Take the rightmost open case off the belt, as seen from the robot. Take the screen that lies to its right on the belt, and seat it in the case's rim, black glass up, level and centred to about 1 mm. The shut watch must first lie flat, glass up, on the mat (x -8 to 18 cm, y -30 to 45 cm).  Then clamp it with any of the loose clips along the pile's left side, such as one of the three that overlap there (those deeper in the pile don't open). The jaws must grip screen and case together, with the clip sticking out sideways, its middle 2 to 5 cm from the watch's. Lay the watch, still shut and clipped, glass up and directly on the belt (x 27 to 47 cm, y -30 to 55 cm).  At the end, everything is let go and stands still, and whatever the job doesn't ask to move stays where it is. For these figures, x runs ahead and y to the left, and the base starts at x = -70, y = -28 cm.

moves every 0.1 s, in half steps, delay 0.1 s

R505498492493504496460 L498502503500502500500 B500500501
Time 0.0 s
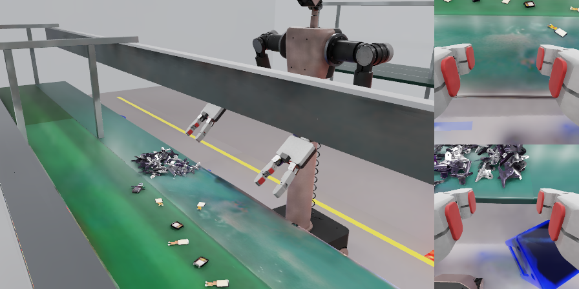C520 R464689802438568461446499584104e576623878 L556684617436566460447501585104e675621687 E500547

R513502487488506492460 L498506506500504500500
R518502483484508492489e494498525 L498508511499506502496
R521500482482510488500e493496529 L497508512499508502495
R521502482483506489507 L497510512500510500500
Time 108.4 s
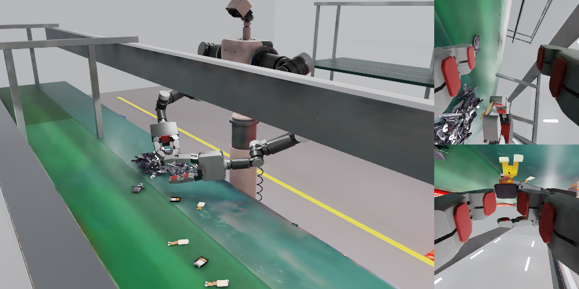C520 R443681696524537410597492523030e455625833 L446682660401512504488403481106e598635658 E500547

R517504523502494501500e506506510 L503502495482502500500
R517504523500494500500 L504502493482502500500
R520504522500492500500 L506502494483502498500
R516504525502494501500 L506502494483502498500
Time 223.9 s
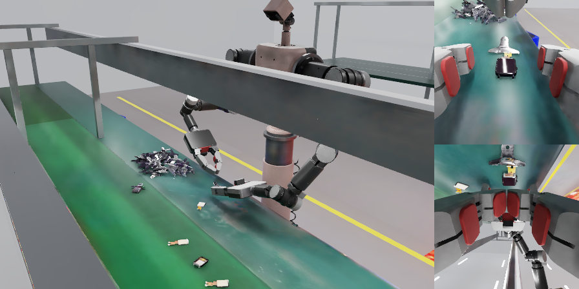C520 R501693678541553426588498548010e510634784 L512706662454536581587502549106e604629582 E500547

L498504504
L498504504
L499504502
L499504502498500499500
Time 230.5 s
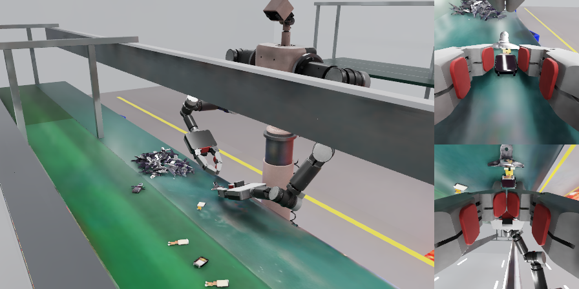C520 R501695679542553426588498548010e510634784 L512708662454537581587501549037e602629584 E500547

R498522504
R500522504500502500500
R499520502
R498518504500504500500
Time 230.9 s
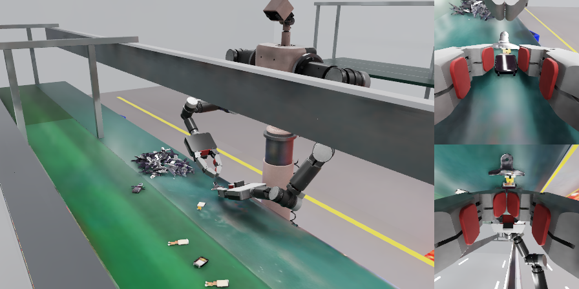C520 R501699679541553426588498547010e511634785 L512708662454537581587501549037e602629584 E500547

R500516504
R501514503
R500514500
R500512500
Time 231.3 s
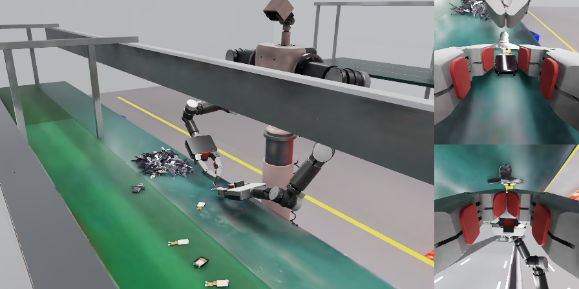C520 R501702680539553425589498546010e512634785 L512708662454537581587501549037e602629584 E500547

R500510500
R500508500
R500508500
R500508500
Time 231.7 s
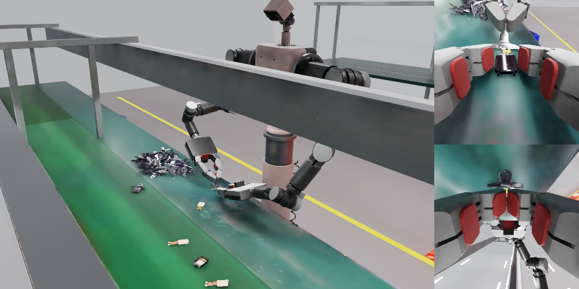C520 R501704680539553425589498546010e511634785 L512708662454537581587501549037e602629584 E500547

R500508500
R500506500
R498504499
R498506499
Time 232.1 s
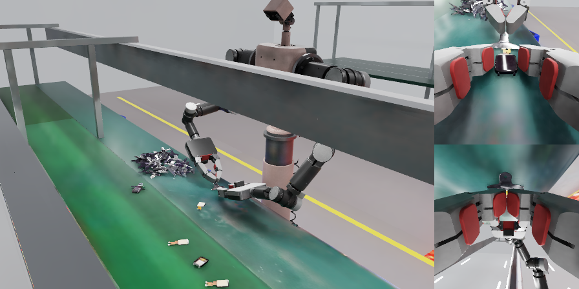C520 R501705679540553425589498546010e511634784 L512708662454537581587501549037e602629584 E500547

R499506502
R499506502
R500506500
hold
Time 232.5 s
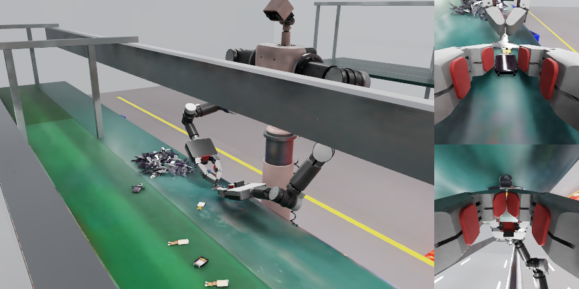C520 R501706679540553425589498546010e511634784 L512708662454537581587501549037e602629584 E500547

R500504500
R500506500
R500506500
R500504500
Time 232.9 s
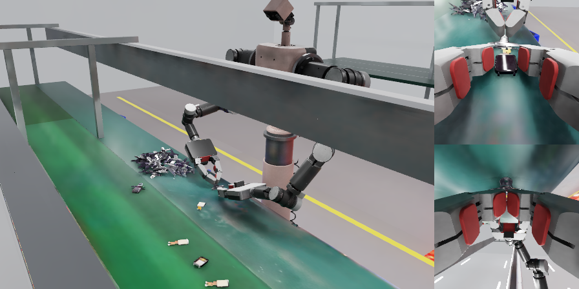C520 R501707679539553425589499546010e511634784 L512708662454537581587501549037e602629584 E500547

R500504500
R499504502
R498504499
R500506500
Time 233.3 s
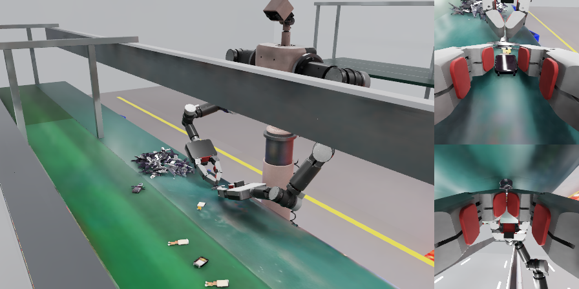C520 R501708679539553425589498545010e510634784 L512708662454537581587501548037e602629584 E500547

R500506500
hold
hold
hold
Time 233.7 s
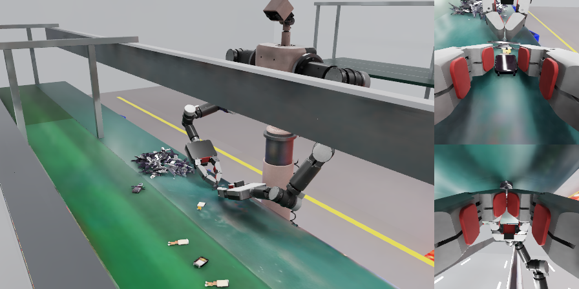C520 R501708679539553425589499545010e510633784 L512708662454537581587501548037e602629584 E500547

hold
hold
R499502502
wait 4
R500502500
R500504500
hold
hold
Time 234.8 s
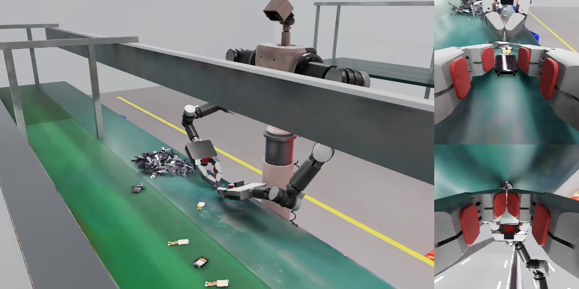C520 R500708679539552424589499545010e510633784 L512708662455537581588501548037e602629584 E500547

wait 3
R500504500
R500504500
hold
hold
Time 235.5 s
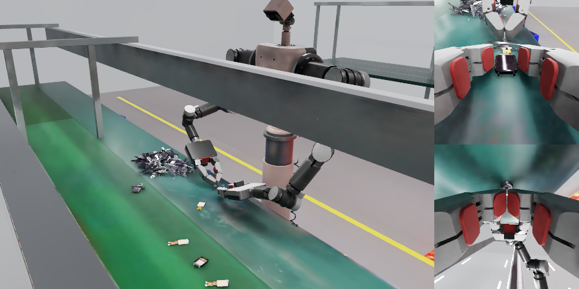C520 R500708679539552424589499545009e510633784 L512708663455537581588501548037e601629584 E500547

hold
L500498500
L499496502
L495498504500502500500
L495498506500504500500
L493496505
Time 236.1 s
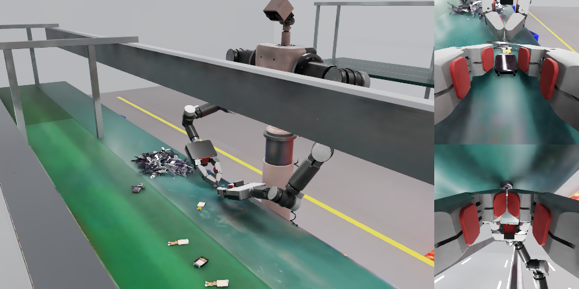C520 R500708679539552424589499545009e510633784 L511709663456537582588501547037e600628584 E500547

L493498505499504502500
L493500505e473490509
L493498505
L495500504500502500500
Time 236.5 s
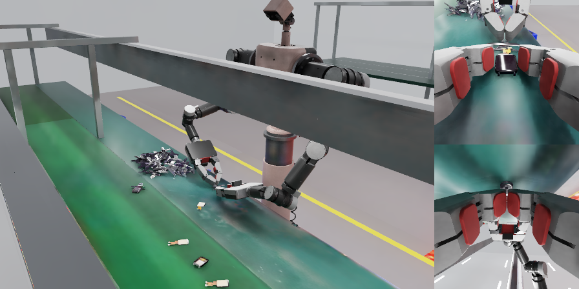C520 R500708679539552424589499545009e510633784 L510708664457537582589502545037e595627585 E500547

L496500503e468488510
L494498503500502500500
L492500503e469486508
L494500503500502500500
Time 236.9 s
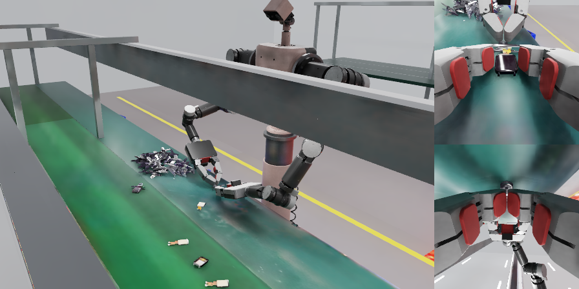C520 R500708679539552424589499545009e510633784 L510709665459537583590502543037e591625588 E500547

L492496503e471486503
L495498502500502500500
L496500503
L496500503
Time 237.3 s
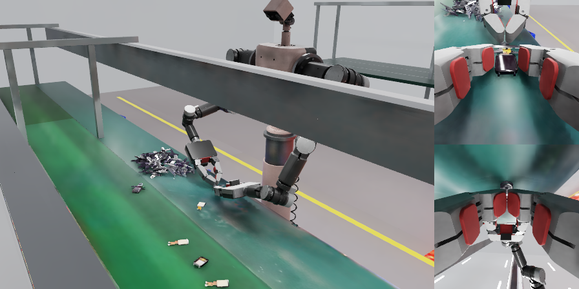C520 R500708679539552424589499545009e510634784 L508708666460537584590502543037e586623589 E500547

L496500503500504500500
L496500503
R500504500e507510504 L495504502e482498509
Re505504503 L496502503e484494510
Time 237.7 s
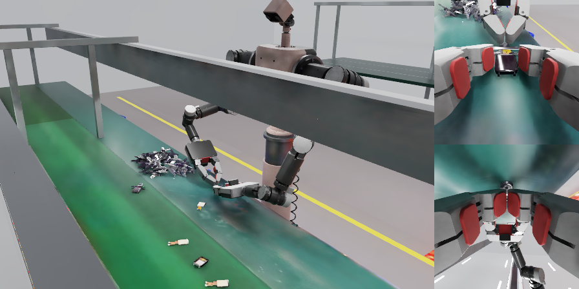C520 R500708679539552424589499545009e511635784 L508709666461538584591502541037e583622590 E500547

L496500503
hold
hold
hold
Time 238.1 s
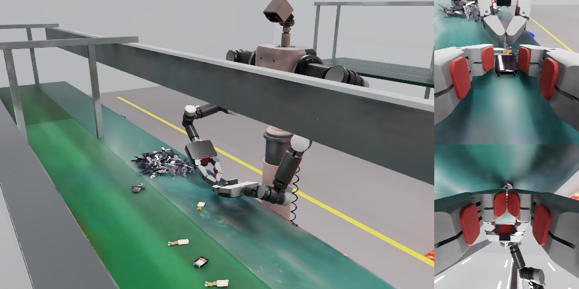C520 R500708679539552424589499545009e511635784 L507708667461537584591502541037e582622591 E500547

hold
hold
R500504500
R500504500
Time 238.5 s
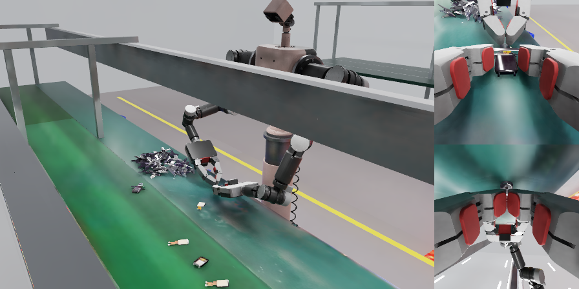C520 R500708679539552424589499545009e511635784 L507708667461537584591502541037e582622591 E500547

hold
hold
hold
hold
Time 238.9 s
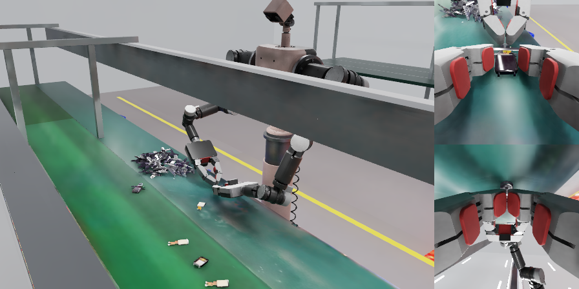C520 R500708679539552424589499545009e511635784 L507708667461537584591502541037e582622591 E500547

hold
hold
hold
R501504503
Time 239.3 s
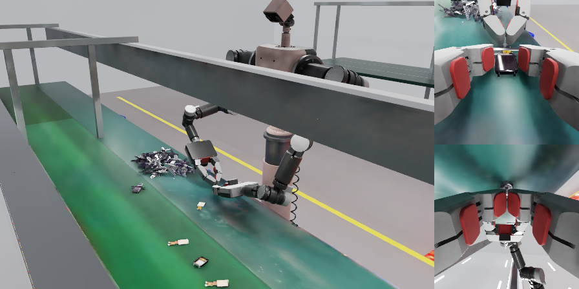C520 R500708679539552424589499545009e511635784 L507708667461537584591502541037e582622591 E500547

hold
L499502502
L498500504
L498500504
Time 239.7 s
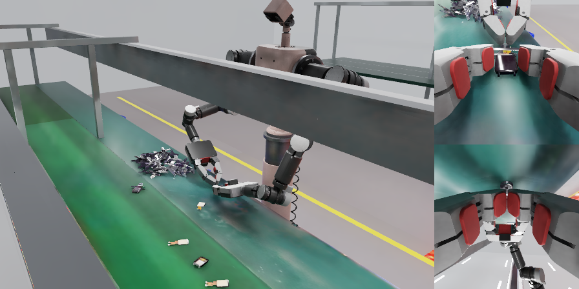C520 R500708679539552424589499545009e511635784 L507708667461537584591502541037e582622591 E500547

L498500504
L498502504
L496502503
L498500504
